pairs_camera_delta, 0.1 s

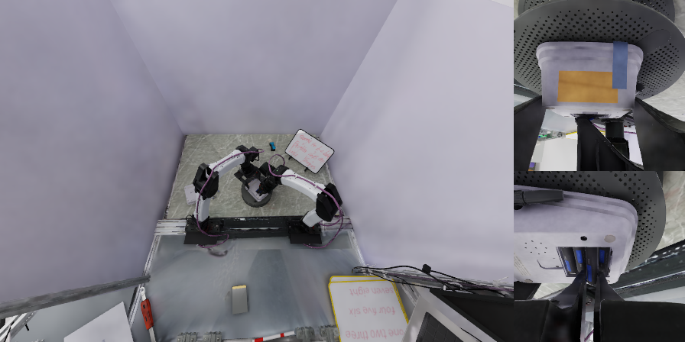R 28 125 912, -22 39 89, 65 74 -16, 9. L -26 71 941, 10 63 77, 73 -57 37, 84. Camera 972, 3 -50 -87

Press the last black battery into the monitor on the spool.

R: position x=+19 y=-13 z=+12 rotation rx=+6.3 ry=+8.1 rz=+0.3 grip=-9 | L: position x=-20 y=+19 z=+12 rotation rx=-3.0 ry=-4.4 rz=+3.3 grip=-41
